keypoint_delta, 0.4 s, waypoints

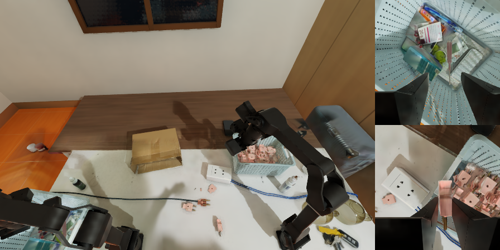R 219 615 407, -10 97 22, 88 -2 48, 12. L -527 606 108, -20 98 2, 87 17 46, 40. Camera 817, -3 75 66, 100 3 0

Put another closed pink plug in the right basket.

R638564501530498525513499497 L500500500496499498504501502
